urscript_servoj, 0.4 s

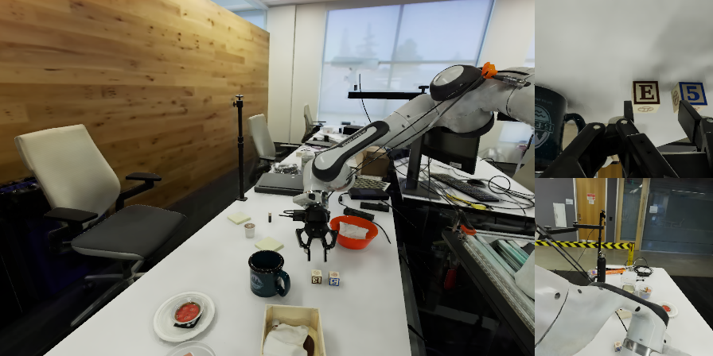R joints -75 76 47 -96 -22 120 -122, 491 -153 50, -13 69 -72, -98 -18 0, 46. Camera 474 556 564, 24 -91 -33, -97 -25 1
servoj([-1.3007, 1.3232, 0.8269, -1.6808, -0.3926, 2.0913, -2.1343])
rq_move(121)

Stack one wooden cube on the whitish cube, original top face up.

servoj([-1.3025, 1.3183, 0.8294, -1.6853, -0.3779, 2.0880, -2.1381])
rq_move(119)
